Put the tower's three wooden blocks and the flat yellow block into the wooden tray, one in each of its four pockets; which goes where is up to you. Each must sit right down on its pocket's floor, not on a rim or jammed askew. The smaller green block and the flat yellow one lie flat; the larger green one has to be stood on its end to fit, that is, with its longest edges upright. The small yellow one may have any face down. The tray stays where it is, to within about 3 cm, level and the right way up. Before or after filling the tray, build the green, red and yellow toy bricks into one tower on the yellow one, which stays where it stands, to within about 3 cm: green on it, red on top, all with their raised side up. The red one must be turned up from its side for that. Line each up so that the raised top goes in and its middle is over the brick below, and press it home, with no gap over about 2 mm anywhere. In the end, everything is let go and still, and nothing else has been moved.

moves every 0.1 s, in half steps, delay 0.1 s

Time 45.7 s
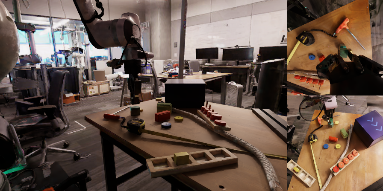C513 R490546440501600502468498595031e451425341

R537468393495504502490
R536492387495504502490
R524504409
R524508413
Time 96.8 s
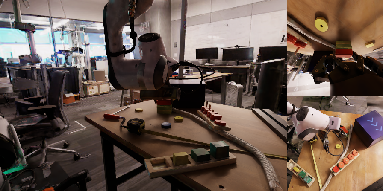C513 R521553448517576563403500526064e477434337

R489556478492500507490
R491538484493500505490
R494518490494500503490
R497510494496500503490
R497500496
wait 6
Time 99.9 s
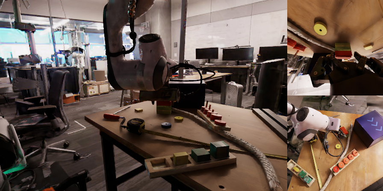C513 R520555446515578561403499526080e478434337

R509488509
R509488509
R507490508
R505494507
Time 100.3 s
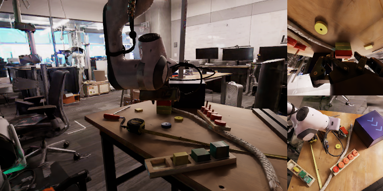C513 R521554447516578561403500526079e477434337

R503498506
R502500505
R501502503
R499482502
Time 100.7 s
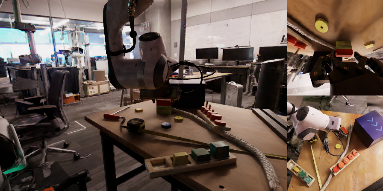C513 R521553448516577561403500526079e477433336

R499462502
R497430501495494502500
R492404498488488505500
R482412495477478506471
R476430494470470504471
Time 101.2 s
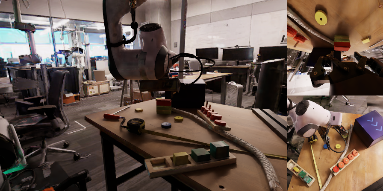C513 R520542450512579560402499521076e478431330

R461466497465464502474
R449494507464460503484
R441514512465458502493
R440524518467458503500
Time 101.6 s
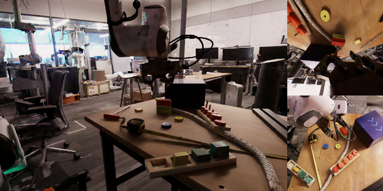C513 R513539449503589545400501503050e479429324

R443530522467458503500
R444532524466458500500
R445530527467458498500
R446530528466458495500
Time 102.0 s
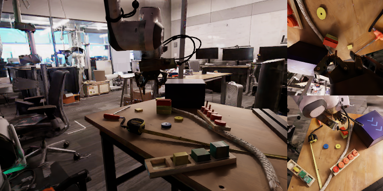C513 R503543451496596528402501482050e480431329

R450534525467460494500
R454536525466460491500
R465544522471464491500
R476548519477470492500
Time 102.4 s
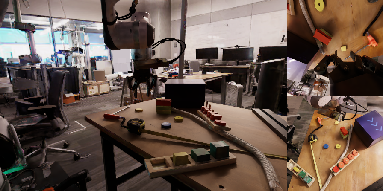C513 R494548453496599511408501462050e480436336

R487548516480478494500
R494542511485482494500
R500530509488488496500
R503524506492490498500
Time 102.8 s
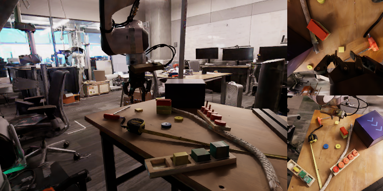C513 R491555455499600503412501453050e480440342

R506520506494494499500
R507520504496496500500
R508520502496496500500
R505520503496496500500
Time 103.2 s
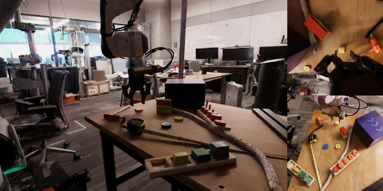C513 R491558455499600502413500451050e481442344

R505520503496496500500
R504514505
R504508505
R504504505
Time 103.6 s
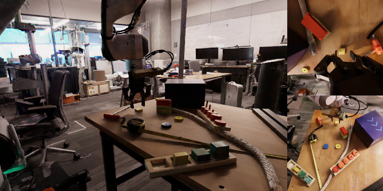C513 R490560455499600501413500450050e481444345

R505502503
R505502503
R505502503
hold
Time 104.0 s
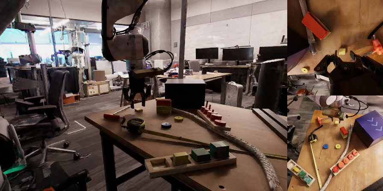C513 R491560455500600500414500450050e481444346

hold
hold
hold
hold
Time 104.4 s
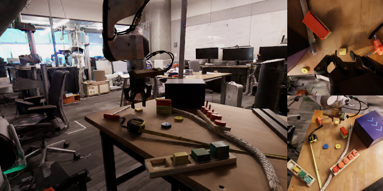C513 R491560456499600500414499450050e482445346

hold
R498510499500498500500
R500524500
R500522500
R500518500
R501510503503498499490
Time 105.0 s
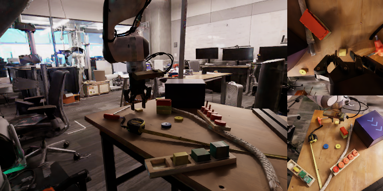C513 R491563455499600499414499449050e482446347

R502504505503500499490
R502500505503500499493
R502500505
R503500504
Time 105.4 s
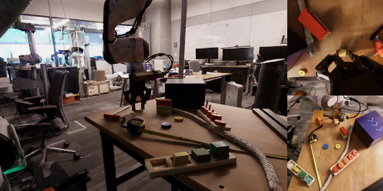C513 R491563455500600499414499448040e482446347

hold
hold
hold
hold
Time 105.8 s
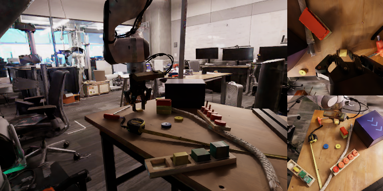C513 R492563456500600500414500448040e482446347

hold
R496500498500500500460
R496500498500500500460
R497500496500500500463
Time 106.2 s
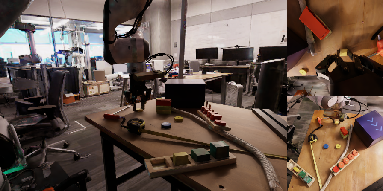C513 R492563456500600500414500448028e482446347

R499500497500500500473
R499500497500500500474
R499500497500500500474
R499500497500500500474
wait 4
R499478497500498500490
R499454497500496500490
R500414487500484500490
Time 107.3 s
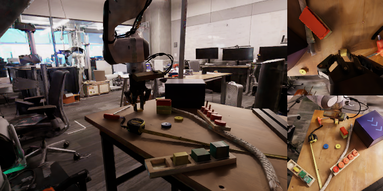C513 R492562456500600500415500448026e482445346

R499380477499476502490
R504392443497470501490
R506418412494470499490
R508450388493468501490
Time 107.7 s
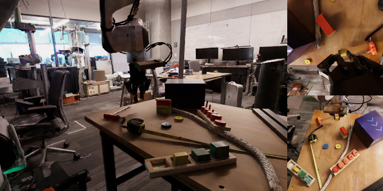C513 R493548454500600503423502437026e479438340

R504474409493478501490
R503484411495478502490
R501488414499478502490
R500488407501474503490
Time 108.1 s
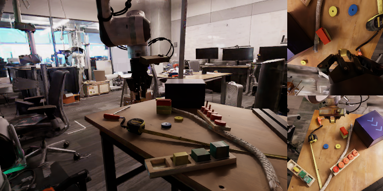C513 R495547440500600499431500428026e477431332

R501486426502480501490
R503484422501480498490
R501484419501478498490
R501484410501474498490
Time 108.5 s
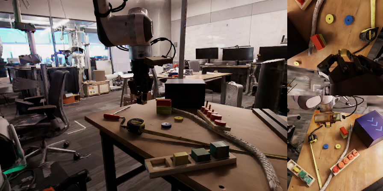C513 R496547428499600500439499421026e474426324

R502482428501480498490
R507482424501480498490
R506482421501476498490
R506484412502472496490
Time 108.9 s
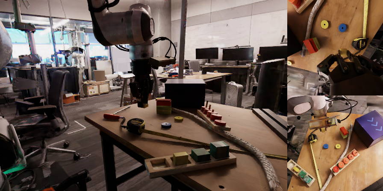C513 R497547416498600500448499415026e467420318

R507484431500478496490
R508486427499478493490
R506486426499476493490
R509486416499472493490
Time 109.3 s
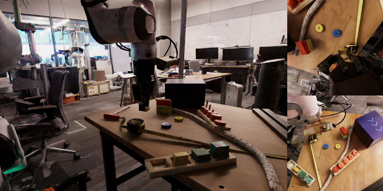C513 R497547404495600501458499409026e455416315

R514486432497478489490
R516486429498478487490
R514486428499474488490
R511486420499470493490
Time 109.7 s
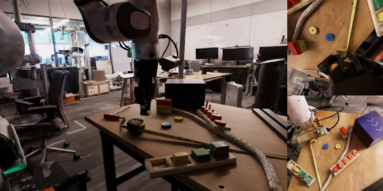C513 R500547392497600500467499406026e438414317

R506486442501476494490
R501488444500476496490
R498490440501474498490
R498494428500470500490
